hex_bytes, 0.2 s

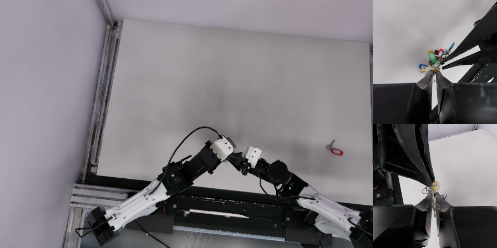R 142 1167 166, -88 13 46, 46 1 89, 1. L 107 1154 173, 64 58 50, 62 -1 -78, 3. Camera 1369, 0 97 23, 100 0 0

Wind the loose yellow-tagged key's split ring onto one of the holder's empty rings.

800800800800800800FFF8098047FD800800800FFF
